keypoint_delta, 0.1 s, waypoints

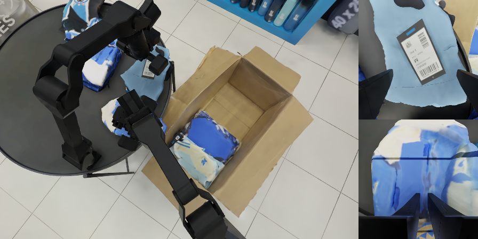R -169 699 174, -40 88 25, 41 -8 91, 7. L -126 649 387, 4 100 5, 80 0 -60, 86. Camera 753, 0 97 26, 100 0 0

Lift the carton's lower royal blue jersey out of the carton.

R499504502501499507495500494 L500500501496501503503501497
